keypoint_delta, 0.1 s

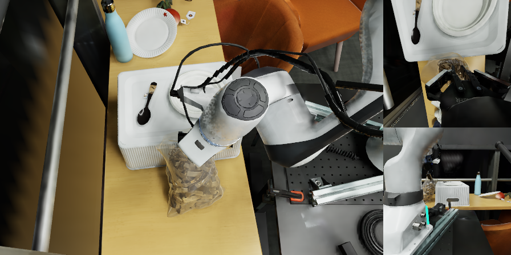R 15 693 294, -19 97 18, 98 19 2, 25. Camera 879, 0 89 46, 100 1 0

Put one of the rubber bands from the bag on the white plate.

R495502499501501499492500499
